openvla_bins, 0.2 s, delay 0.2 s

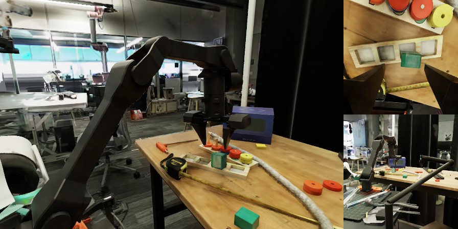R 125 84 544, 6 98 18, 77 8 -63, 63. Camera 283, -2 -98 -21

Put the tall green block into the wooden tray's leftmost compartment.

131 129 126 127 129 128 190
